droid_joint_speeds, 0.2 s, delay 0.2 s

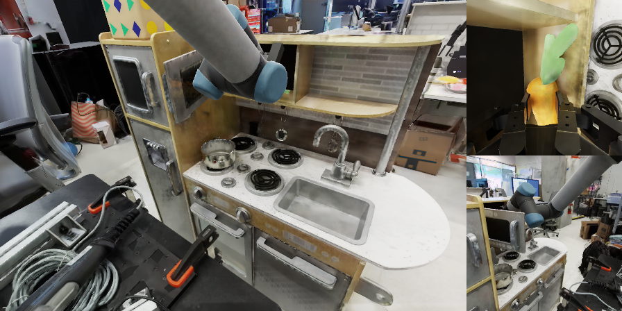R joints -188 -45 89 -181 -81 81, 845 64 351, 73 7 -68, -67 -6 -74, 29. Camera 195 -331 571, 63 55 -54, 63 -78 -5

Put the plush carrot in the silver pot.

[-0.01, -0.05, 0.09, -0.04, 0.00, 0.00, 1.00]
